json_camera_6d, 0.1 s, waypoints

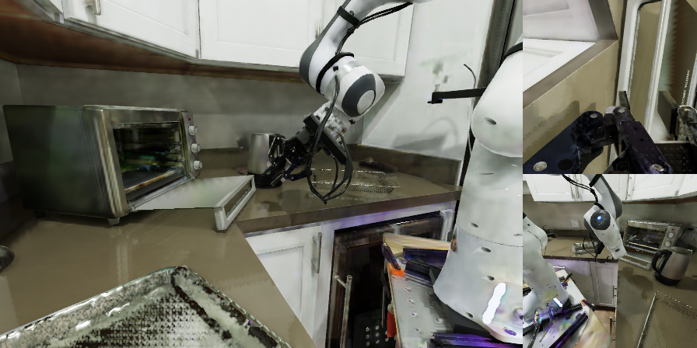R 23 8 666, -73 67 13, -69 -71 -14, 32. Camera 264, 1 -97 -23
{"arm": {"position": [0.023, 0.008, 0.666], "rotation": [-0.001, 0.193, -0.981, -0.687, -0.713, -0.140], "gripper": 0.032}}

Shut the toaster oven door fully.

{"arm": {"position": [-0.015, 0.041, 0.740], "rotation": [-0.136, 0.177, -0.975, -0.686, -0.727, -0.037], "gripper": 0.032}}
